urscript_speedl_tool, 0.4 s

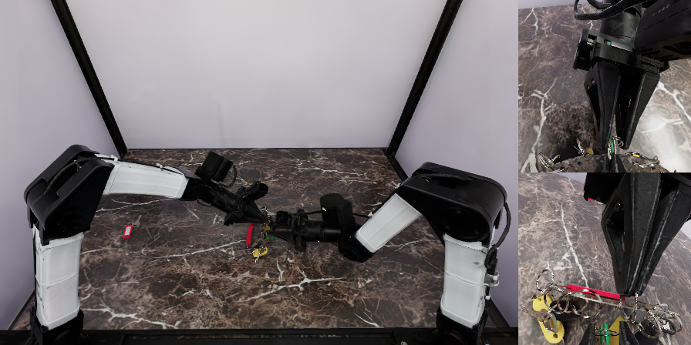R 39 593 445, -92 29 26, 14 -36 92, 20. L 4 562 457, 85 50 -16, -17 -2 -99, 2. Camera 656, 0 65 76, 100 0 0

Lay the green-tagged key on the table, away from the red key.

speedl(in_tool([0.000, 0.000, 0.000, 0.01, 0.01, 0.01]), a=5) # right
rq_move(206) # right
speedl(in_tool([0.000, 0.000, 0.000, 0.00, 0.00, 0.00]), a=5) # left
rq_move(255) # left
